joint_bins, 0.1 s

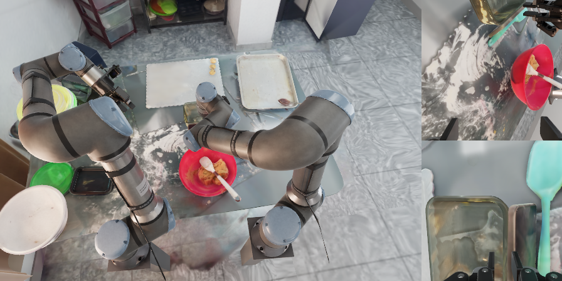R joints -49 -103 -118 -35 79 128, 541 -59 106, 30 1 -95, -95 -2 -30, 22. L joints -65 -114 -79 -118 68 66, 523 266 229, -39 -59 -71, -39 -59 71, 87. Camera -167 -36 1096, 51 -3 -86, -8 -100 -1

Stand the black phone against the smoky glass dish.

128 131 133 119 128 128 184 128 128 128 128 128 128 255
